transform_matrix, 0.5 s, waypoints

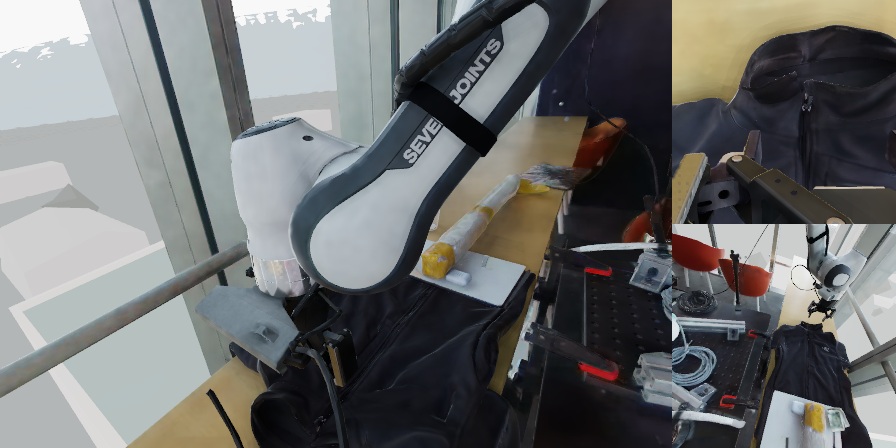R 582 378 122, 0 1 -100, 100 0 0, 88. Camera 322 596 508, 59 -69 -42, -78 -61 -9
matrix: -0.001 1.000 0.005 0.582 1.000 0.001 0.008 0.378 0.008 0.005 -1.000 0.122; gripper: 0.088

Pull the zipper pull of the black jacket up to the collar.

matrix: -0.001 1.000 0.000 0.581 1.000 0.001 -0.007 0.375 -0.007 0.000 -1.000 0.124; gripper: 0.087
